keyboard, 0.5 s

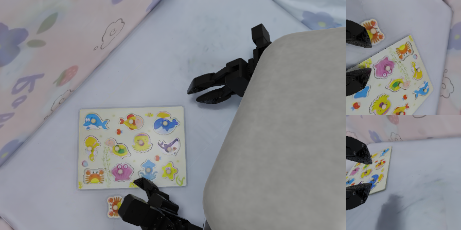R 59 797 205, -76 64 -14, 65 70 -31, 37. L -109 842 -47, -55 77 34, 49 -3 87, 40. Camera 883, 0 98 19, 100 0 0

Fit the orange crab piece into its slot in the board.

L> a17 r1 s30 k2 q6 l2
